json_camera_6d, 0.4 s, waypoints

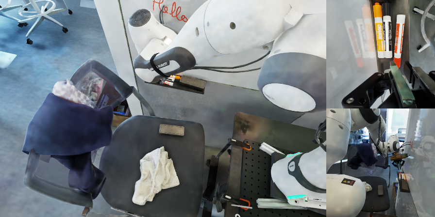R -36 -178 850, 9 26 96, -31 93 -22, 20. Camera 843, 0 -51 -86
{"arm": {"position": [-0.036, -0.178, 0.850], "rotation": [0.946, 0.278, -0.166, -0.311, 0.925, -0.217], "gripper": 0.020}}

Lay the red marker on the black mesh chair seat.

{"arm": {"position": [-0.049, -0.160, 0.912], "rotation": [0.944, 0.284, -0.166, -0.316, 0.922, -0.222], "gripper": 0.020}}
